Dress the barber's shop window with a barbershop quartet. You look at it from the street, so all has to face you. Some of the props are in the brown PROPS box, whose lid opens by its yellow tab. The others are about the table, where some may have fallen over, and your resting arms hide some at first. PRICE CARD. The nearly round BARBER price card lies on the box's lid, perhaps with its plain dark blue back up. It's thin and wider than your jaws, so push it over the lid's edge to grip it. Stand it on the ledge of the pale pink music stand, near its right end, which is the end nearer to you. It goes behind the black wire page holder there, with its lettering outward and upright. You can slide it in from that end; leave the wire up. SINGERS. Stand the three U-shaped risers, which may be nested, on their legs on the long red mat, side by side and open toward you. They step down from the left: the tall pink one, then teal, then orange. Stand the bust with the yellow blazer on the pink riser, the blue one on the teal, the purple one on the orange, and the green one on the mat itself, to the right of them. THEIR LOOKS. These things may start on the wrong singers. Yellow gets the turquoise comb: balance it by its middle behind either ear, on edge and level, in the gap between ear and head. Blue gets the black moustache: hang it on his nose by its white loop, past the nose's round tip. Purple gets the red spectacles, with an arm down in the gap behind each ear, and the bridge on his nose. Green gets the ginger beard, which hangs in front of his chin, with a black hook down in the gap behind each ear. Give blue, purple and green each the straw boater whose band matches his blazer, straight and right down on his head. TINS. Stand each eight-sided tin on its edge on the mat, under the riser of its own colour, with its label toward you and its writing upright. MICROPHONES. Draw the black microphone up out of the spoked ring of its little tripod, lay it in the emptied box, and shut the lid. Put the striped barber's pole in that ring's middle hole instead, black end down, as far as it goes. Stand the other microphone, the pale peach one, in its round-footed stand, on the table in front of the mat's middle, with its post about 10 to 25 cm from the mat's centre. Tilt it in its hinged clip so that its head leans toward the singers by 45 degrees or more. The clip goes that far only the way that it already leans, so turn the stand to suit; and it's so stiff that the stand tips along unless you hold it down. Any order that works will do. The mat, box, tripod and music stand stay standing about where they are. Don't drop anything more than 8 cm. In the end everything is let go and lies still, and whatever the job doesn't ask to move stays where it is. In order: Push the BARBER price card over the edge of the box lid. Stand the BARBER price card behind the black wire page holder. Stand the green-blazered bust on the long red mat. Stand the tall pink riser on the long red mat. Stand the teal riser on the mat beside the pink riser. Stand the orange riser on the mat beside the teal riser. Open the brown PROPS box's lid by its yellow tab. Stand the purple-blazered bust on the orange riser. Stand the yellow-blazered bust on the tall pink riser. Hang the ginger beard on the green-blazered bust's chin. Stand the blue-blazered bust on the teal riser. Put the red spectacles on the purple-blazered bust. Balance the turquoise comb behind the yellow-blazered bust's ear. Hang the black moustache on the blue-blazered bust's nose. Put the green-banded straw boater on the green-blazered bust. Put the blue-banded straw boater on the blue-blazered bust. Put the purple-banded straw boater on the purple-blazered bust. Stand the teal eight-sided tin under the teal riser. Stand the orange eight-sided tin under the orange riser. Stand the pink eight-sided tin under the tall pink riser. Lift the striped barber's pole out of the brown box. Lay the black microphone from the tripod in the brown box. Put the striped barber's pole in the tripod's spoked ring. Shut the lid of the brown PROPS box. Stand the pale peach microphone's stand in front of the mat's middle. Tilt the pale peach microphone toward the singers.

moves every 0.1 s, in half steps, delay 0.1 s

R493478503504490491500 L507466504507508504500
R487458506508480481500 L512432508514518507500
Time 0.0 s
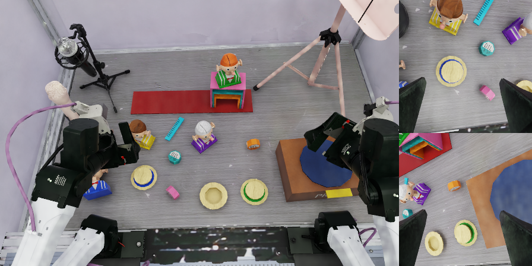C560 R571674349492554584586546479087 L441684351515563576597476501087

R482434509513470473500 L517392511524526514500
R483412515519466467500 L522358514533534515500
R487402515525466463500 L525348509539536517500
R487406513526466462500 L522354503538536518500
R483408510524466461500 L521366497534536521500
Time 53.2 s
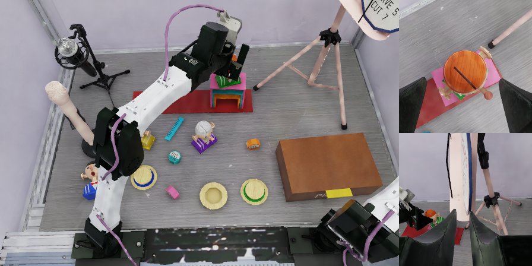C560 R603605374476495597592529524015 L515683423542552575587501451085

L518520524
L516512523
L516512523
L516512523
L514514519
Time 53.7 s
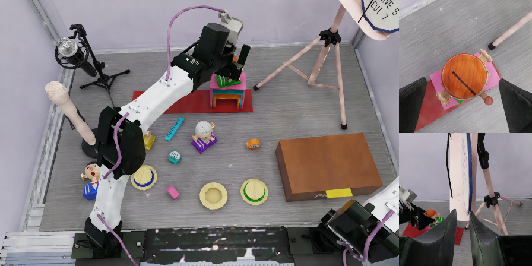C560 R603605374476495597592529524015 L516684424542551575587501451085

L507512512
L502504504
L501494503
L500492500
L500494500
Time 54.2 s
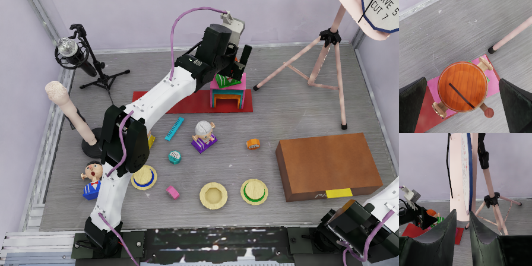C560 R603605374476495597592529524015 L517686426542551575587501451085

hold
hold
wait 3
R500500500499500502506 L498500499499500502460
R500500500499500502506 L498500499499500502460
L498502499499500502460
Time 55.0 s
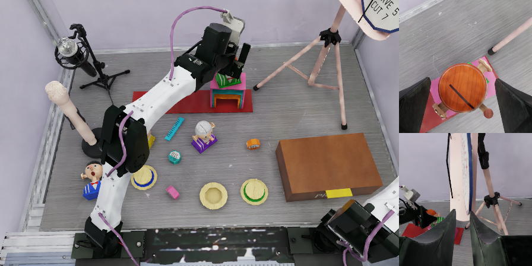C560 R603606374476495597592530524020 L517685426542550575587501451056

L497506498499500502460
L498504499499500502460
L498504499499500502460
R489496473503506495500 L498504499
R475494447507514490500 L498504499
R470492437508516488500 L498504499
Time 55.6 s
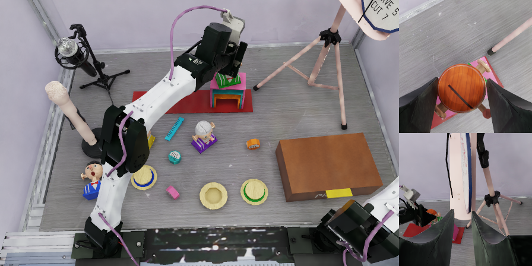C560 R603606371478495598593530522021 L517685426542550575587501451056

R459516461498506492500 L497492498500500500490
R462544496487498498500 L496480495504500498490
R472584527473492508500 L496470495505500496490
R495586535472496513500 L496468495505500496490
R496592531471498514500 L485456480506502494490
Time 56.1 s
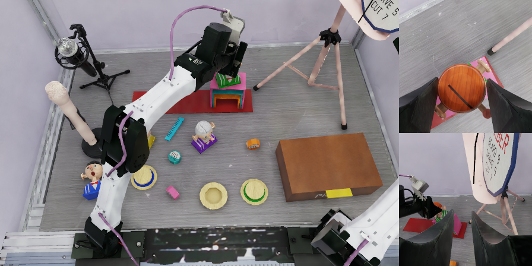C560 R591608365476497597593527524021 L517685426542550575587501451056

R489590524474498514500 L472444467507502493490
R471596522474494514500 L462432453507504493490
R476570515480496508500 L466432461508504491490
R471562507484496509500 L461428454509506489490
R468560505488496511500 L455428446511506488490
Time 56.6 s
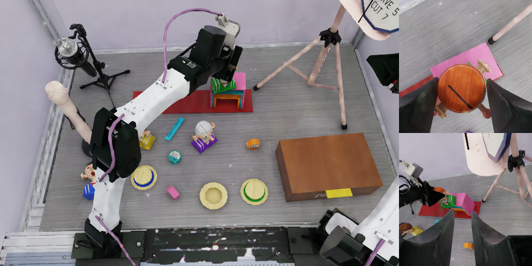C560 R588625370471511595588543522021 L512684420543553573586500450056

R456578504486494517500 L445430432509508489490
R467556507491496513500 L461420450513506487490
R467546509494496516500 L462420453514508486490
R464540510498498518500 L460430449512508486490
R453554509496496524500 L446446433507510490490
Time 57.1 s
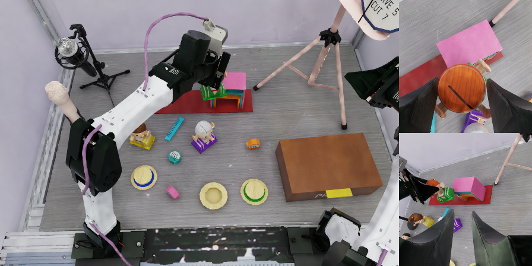C560 R580639370465518592580556520021 L503680409545555571585498447056

R464536507501498517500 L461446450509508489490
R466530511504500519500 L461442447511508491490
R463528516507502522500 L459448443510508492490
R448544516505500528500 L446460430506508494490
R463524516505502521500 L458460448506506494490
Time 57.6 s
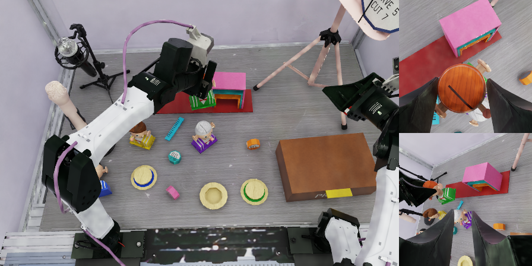C560 R569653369458518589569570518021 L494677398547556568583497445056

R466516523507506522500 L454462447505506496490
R464512529510510524500 L453468444505506496490
R448532530509508530500 L440482431501506498490
R464520524509508523500 L454484443
R471508533512514525500 L455482446501506498490
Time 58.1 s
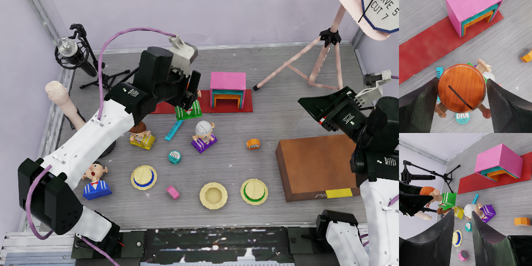C560 R559663370455516588558580515021 L484675389547558567583497445056

R466502540515516527500 L454488447503508499490
R449518543515514532500 L439502437499508502490
R462508535512512525500 L451502448500506500490
R471496543517518526500 L452500449503506499490
R472490549517520526500 L453506452504508498490
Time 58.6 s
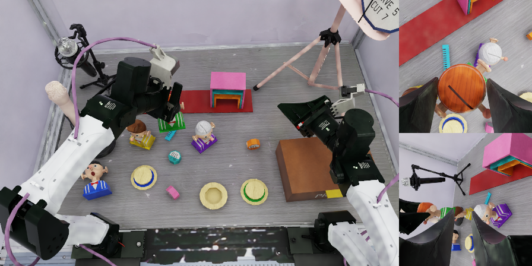C560 R550672374455512589546588511021 L473674380546560565583498444056

R457506550516518530500 L440518443503510499490
R468496537515514524500 L454512454503508499490
R475488541517518526500 L457512457506510499490
R474484545518520527500 L460518459507512497490
R459484550520520531500 L446532452504514498490
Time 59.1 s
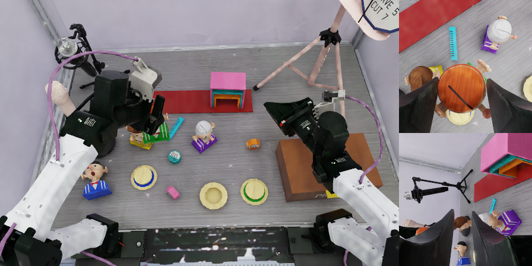C560 R542680380460510591537593505021 L462677372545561565583498444056

R468488537518516524500 L458524462504510498490
R473490540515518524500 L463522461507514497490
R474476545520520528500 L466528461508518496490
R459484554518520531500 L454540454508520496490
R467484543515516524500 L466530465507516497490
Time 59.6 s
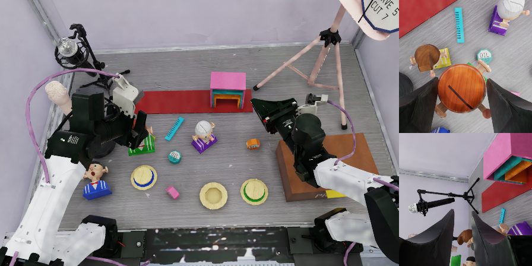C560 R533690388466510594527596500021 L448683364545561565583499444056

R468464548520520528500 L474528463509520494490
R465446559525522531500 L478532461510524492490
R452458571523522534500 L465544452511524491490
R464468553518518527500 L474534463509520494490
R469474554517518526500 L492528466510524492490
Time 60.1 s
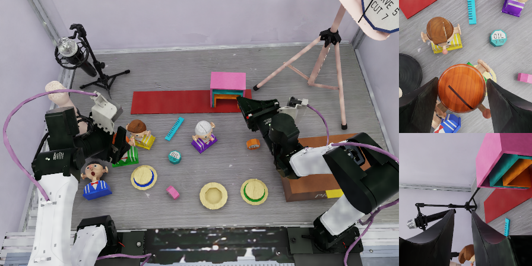C560 R524697397473508596518598497021 L436690358544559567583500445056

R468470555517520528500 L501524469509528489490
R454480568516522530500 L493530467511526488490
R462484549513516523500 L497524472508520488490
R469488539511514519500 L509520475508522488490
R476484532512514518500 L522514478506522487490
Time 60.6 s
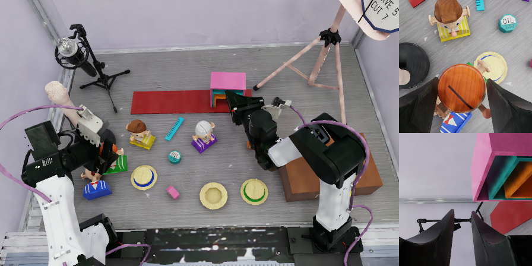C560 R517702406481506598509599496021 L430693355548557567580503440056

R471486536512512518500 L521514480507518486490
R468496529512510515500 L517514482506514484490
R476494522510508514500 L518512483506514484490
R480486515511508512500 L523508487503514485490
R482480512512506511500 L527504489503512485490
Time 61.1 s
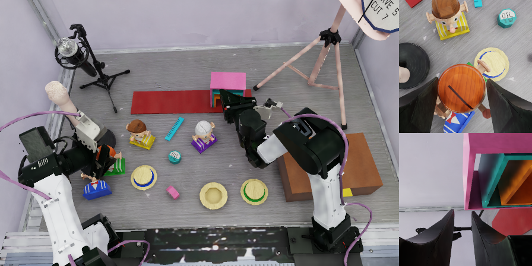C560 R513707411485505599505600496021 L428694353550555567578505438056

R482480509513504509500 L530504491503512485490
R482484509512502508500 L529502493503510485490
R482486509512502508500 L529502493503510485490
R480486508512502508500 L527504492501510484490
R482480505512502508500 L524502492503508485490
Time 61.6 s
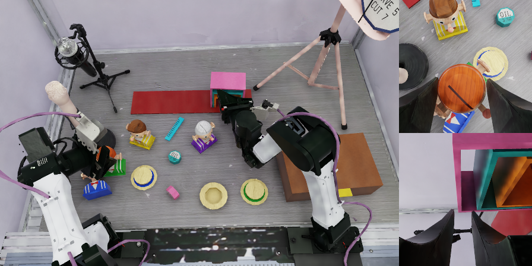C560 R512709412486504599504600496021 L429695353552555566577503436056

R485478504512502508500 L521500495502506489490
R489472502510502507500 L514496497503504492490
R492470504512502508500 L507496500
R491472503510502507500 L503496499
R491472503510502507500
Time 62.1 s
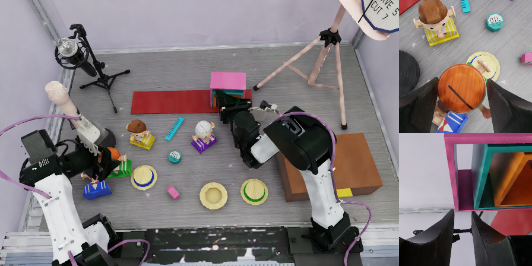C560 R510709412486503599503600497021 L432695352557551564575500434056

R492476502508502506500
R496486499507502504500
hold
hold
hold
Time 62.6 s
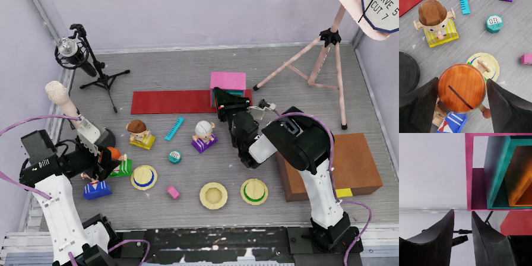C560 R509706412487499599500600501021 L432695352557550565575500434056

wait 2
R500506500
R500512500498500499500
R500514500
R500512500
R500506500
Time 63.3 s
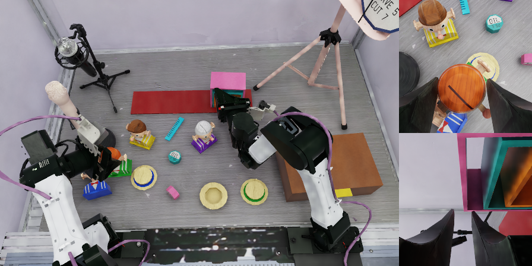C560 R509708412487499599500600501021 L432695352557550565575500434056

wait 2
R513500509500504500500
R528502516500506500500
R538502523500508500500
R543502526500510500500
R545502526500510500500
R542502523498510499500
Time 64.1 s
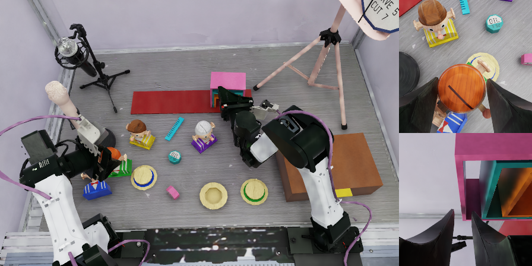C560 R513707415491499600500600501021 L432695352557550565575500434056

R529502517498506499500
R529502514498506499500
R527502513498506499500
R529502514498506499500
R524502511
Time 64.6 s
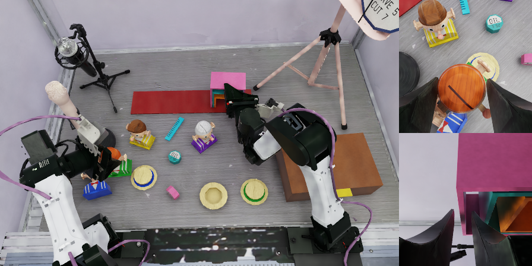C560 R518708417495499600500600501021 L432695352557550565575500434056

R524502511
R522502510498504499500
R524502511498506499500
R525502512
R522502510
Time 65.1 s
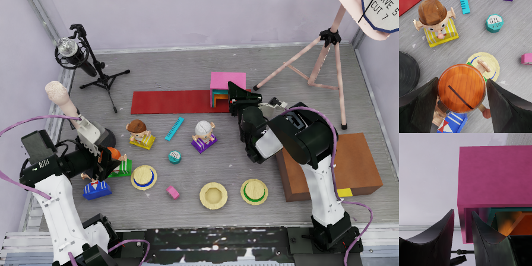C560 R521708419497499600500600501021 L432695352557551565575500434056

R516502508
R513502506
R507502504
R507502504
R507502504
R507502504
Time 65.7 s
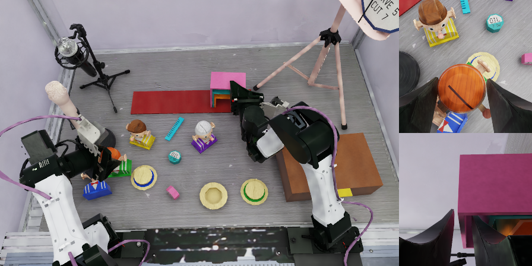C560 R523708419499499600500600501021 L432695352557551565575500434056

R505502503
hold
hold
hold
hold
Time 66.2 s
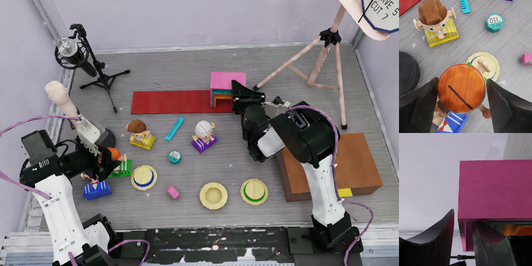C560 R524708420500499600500600501021 L432695352557551565575500434056

hold
hold
hold
R498496499
R498496499
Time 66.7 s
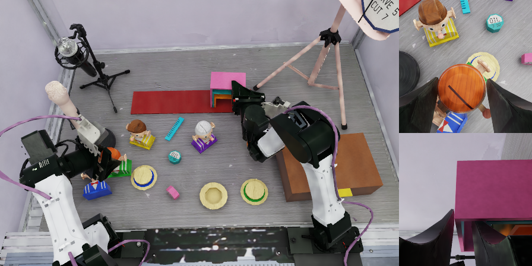C560 R524708420500500600501600500021 L432695352557551565575500434056

R498496499502500501479
R498496499502500501479
R498496499502500501487
hold
hold
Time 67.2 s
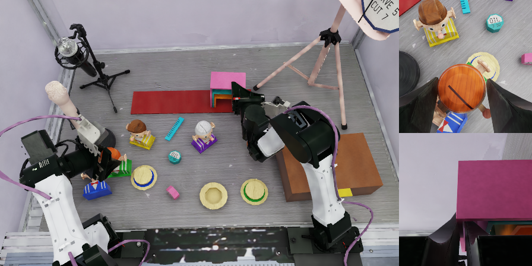C560 R524708420500500600501600500005 L432695352557551565575500434056

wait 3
R503478499498500499496
R504456501497500498496
R503442499
R500428500
R499420502503500502496
R497420505505500503496
R494418506507500504496
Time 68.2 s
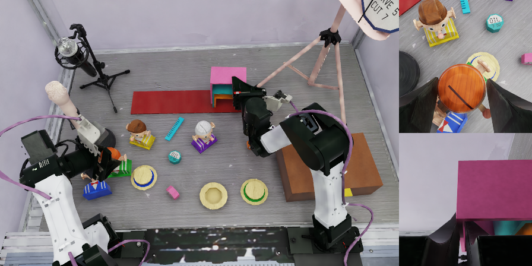C560 R524700420500502600502600498005 L432695352557551565575500434056

R491412506508498506496
R493412503508498506496
R497416501507498504496
R499420497507500504496
R499422497505500503496
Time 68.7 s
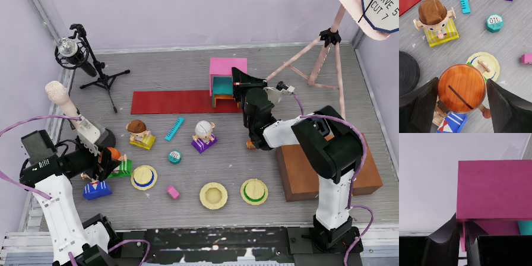C560 R524689421500501600502600499005 L432695352557551565575500434056

R499416497
R498408496502500501496
R471428497502502504496
R441454499502504504496
R412484501501506506496
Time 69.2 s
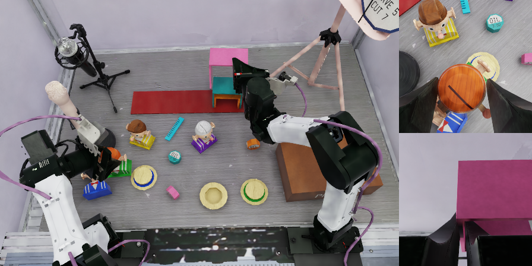C560 R522679421500501600501600499005 L432695352557551565575500434056

R427508501499506504496
R432522505498506503496
R439516505501504506496
R429496505506504509496
R414490503508500510496
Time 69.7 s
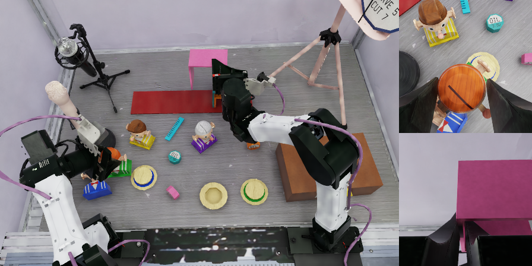C560 R505680421499501600502600499005 L432695352557551565575500434056

R406492497508498510496
R413496497506498509496
R418504500506498509496
R417508502506500509496
R420510501506500509496
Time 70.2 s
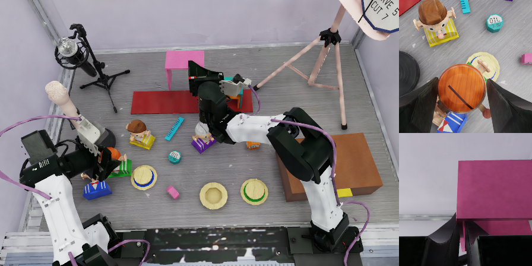C560 R487681421494498600499600502005 L432695352557551565575500434056

R416512499504500508496
R415514498504500508496
R413512500504502508496
R413520500504502508496
R413532497
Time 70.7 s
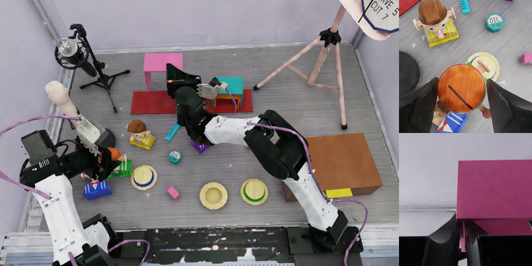C560 R471684421492495600495600504005 L432695352557551565575500434056

R416538496501500503496
R443530498
R456534497
R467536499
R467534502500504500496
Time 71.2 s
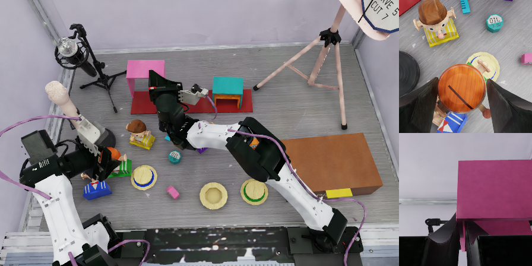C560 R458690421491494599494600505005 L432695352557551565575500434056

R465538498
R471534493
R480528494498500496496
R489522495
R494520498498502496496
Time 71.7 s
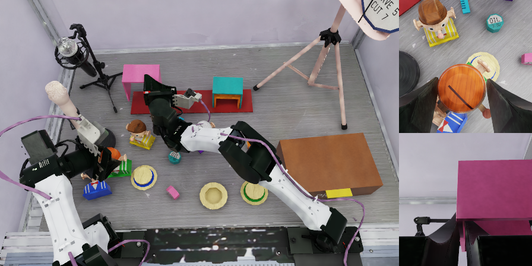C560 R453696421491495599495600504005 L432695352557551565575500434056

R494522498
R494526498
R494528498498502496496
R494522498
R494514498
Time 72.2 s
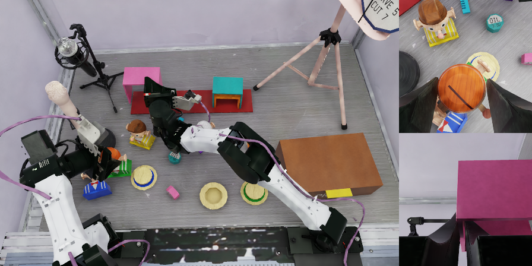C560 R453699421491497600497600503005 L432695352557551565575500434056

R495506497
R495502497
R495502497
R495504497
R495504497
R496506495
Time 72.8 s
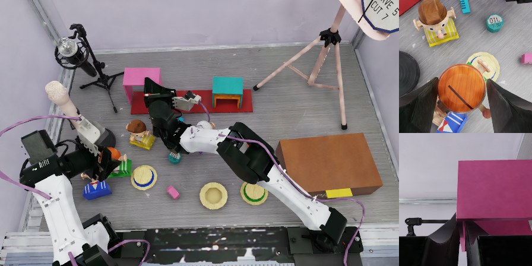C560 R453699421492497600497600503005 L432695352557551565575500434056

R498504496
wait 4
R504512505498500499496
R506522506
R506530506498502496496
R507536507
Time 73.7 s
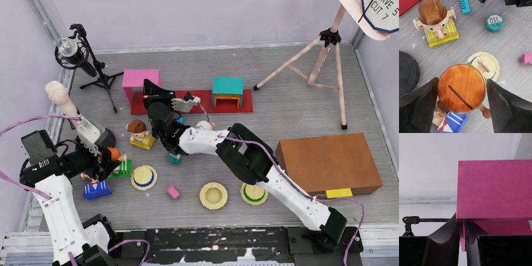C560 R452702420492497600498600502005 L432695352557551565575500434056

R507532507
R507524507498500499496
R507514507
R508512506500500500496
R507514504
